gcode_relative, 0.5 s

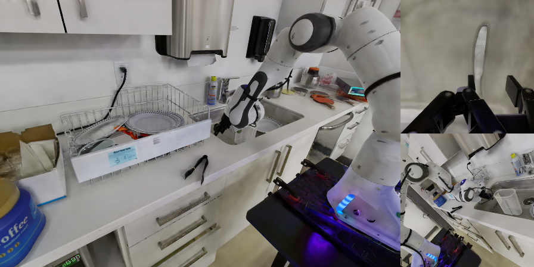R 670 -20 -38, 41 1 -91, -2 100 1, 44. Camera -29 684 532, 67 -54 -51, -59 -80 7

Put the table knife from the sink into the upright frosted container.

G91 G1 X19.7 Y-1.6 Z-74.6
